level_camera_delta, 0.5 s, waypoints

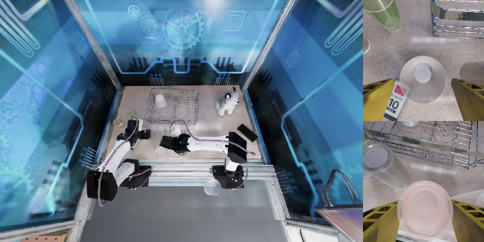R -37 816 357, -12 75 65, 98 -3 21, 67. L -286 868 414, 0 84 55, 100 0 0, 92. Camera 953, 0 86 51, 100 0 0

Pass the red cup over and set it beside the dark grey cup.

R480519515502500507460 L500516517504500499501
